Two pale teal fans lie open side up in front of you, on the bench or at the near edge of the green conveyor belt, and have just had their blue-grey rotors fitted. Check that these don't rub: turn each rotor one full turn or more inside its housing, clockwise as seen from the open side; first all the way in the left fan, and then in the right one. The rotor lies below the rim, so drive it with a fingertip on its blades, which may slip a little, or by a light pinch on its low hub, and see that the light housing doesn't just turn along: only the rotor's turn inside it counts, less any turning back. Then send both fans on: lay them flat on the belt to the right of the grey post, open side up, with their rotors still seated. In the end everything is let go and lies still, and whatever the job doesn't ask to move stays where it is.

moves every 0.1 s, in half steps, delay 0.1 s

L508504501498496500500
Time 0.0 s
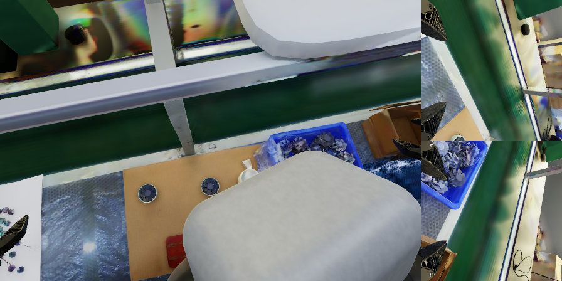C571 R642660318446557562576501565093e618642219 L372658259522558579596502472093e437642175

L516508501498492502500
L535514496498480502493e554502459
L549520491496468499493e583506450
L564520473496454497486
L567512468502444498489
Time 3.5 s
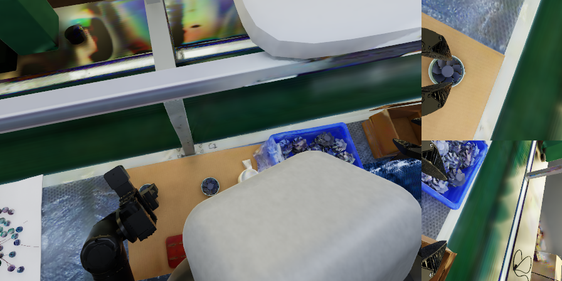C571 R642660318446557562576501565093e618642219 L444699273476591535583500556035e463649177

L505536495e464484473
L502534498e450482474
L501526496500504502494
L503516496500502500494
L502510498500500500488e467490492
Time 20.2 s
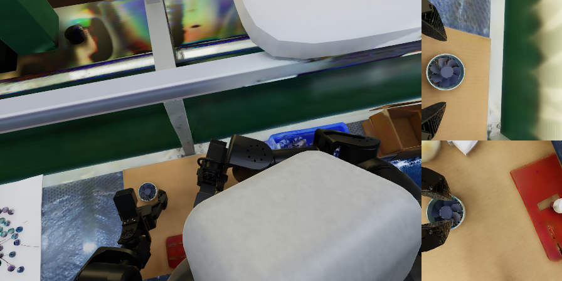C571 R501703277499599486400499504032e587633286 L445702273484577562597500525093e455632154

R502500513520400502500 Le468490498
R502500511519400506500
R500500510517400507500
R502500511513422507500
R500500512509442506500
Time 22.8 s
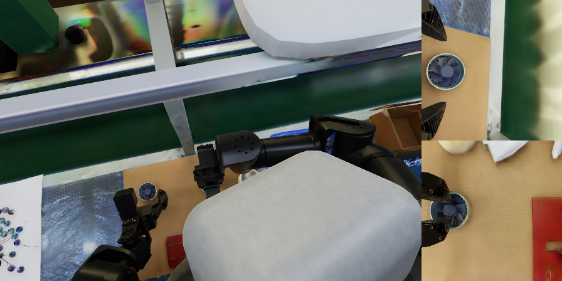C571 R501706280500599489400500497023e586632288 L445702273484577562597500526093e450630154

R504504491483580503500
R504504491485582505500
R504504491487582506500e525532454
R504504491486582508500e522532449
R504504491488580510500
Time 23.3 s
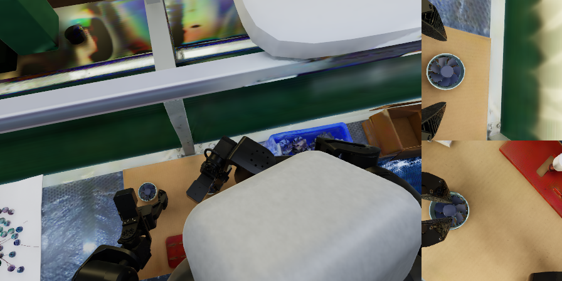C571 R501706280484597483426499567023e591641275 L445702273484577562597500526093e450630154

R502504490490578512500
R502504488490576512500
R502504488492554509500
R502504488495534505500
R502500490496516501510
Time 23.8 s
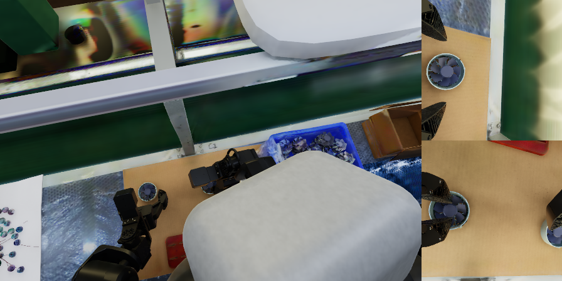C571 R501706280467594492473498596023e593648262 L445702273484577562597500526093e450630154

R502496490498504500510
R501488494498500500508e494506487
R498480498e494504491
R498488498500482498500
R498494500503462494500
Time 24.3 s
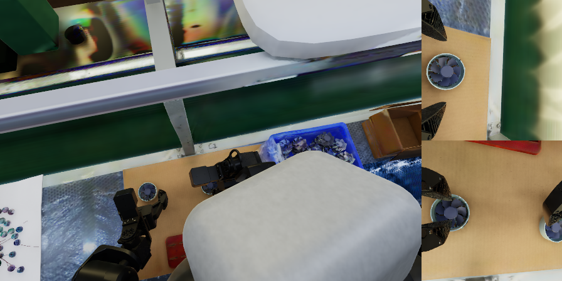C571 R501703278468594490469500595032e592648262 L445702273484577562597500526093e450630154

R503500505508432489500
R503500507511406486500
R504500513515400486500
R503500517516400489500
R504500513518398491500e472436586
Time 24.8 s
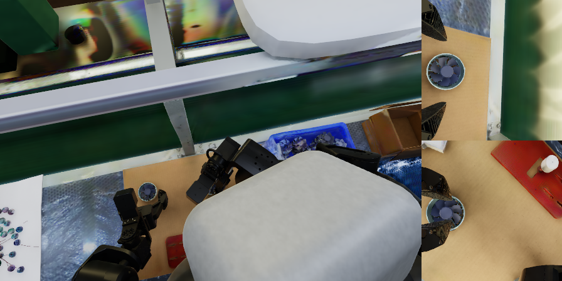C571 R501703277491598481409500542032e590639279 L445702273484577562597500526093e450630154

R500498512519398495500e465434579
R499498514522398500500
R500500512520398502500
R500500508520398504500
R498500510519400508500
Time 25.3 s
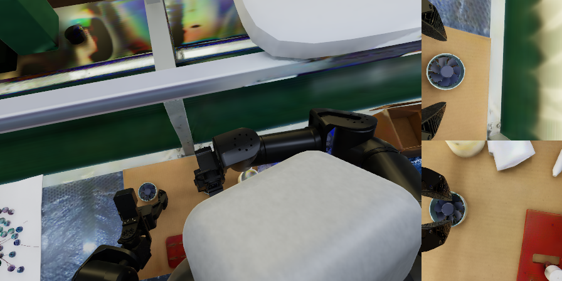C571 R500703278501600496414499449032e582625294 L445702273484577562597500526093e450630154

R500500510513420508500
R500500510509442506500
R499500508506472503500
R498500502502494500500
hold
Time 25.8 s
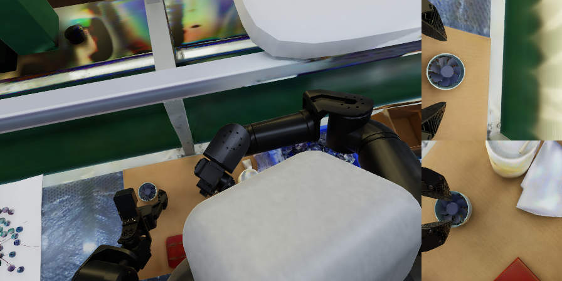C571 R500703279496600502444500417032e577617299 L445702273484577562597500526093e450630154

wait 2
R502506500
R504512503
R504514501
R504514499
R502510498498500500489
